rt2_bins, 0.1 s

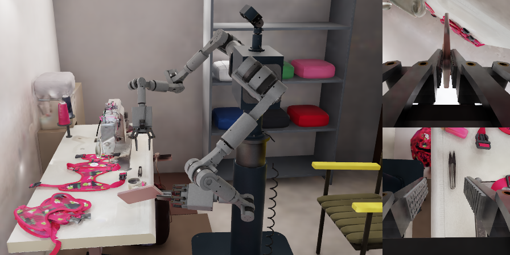R 497 -87 98, -3 50 -87, 100 6 0, 50. L 398 330 81, 99 -14 -1, 12 85 -51, 10. Base. Camera 336 1683 846, -4 -94 -34, -100 4 0

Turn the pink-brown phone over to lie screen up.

0 128 128 128 128 128 128 96 128 128 130 142 126 129 255 128 128 128
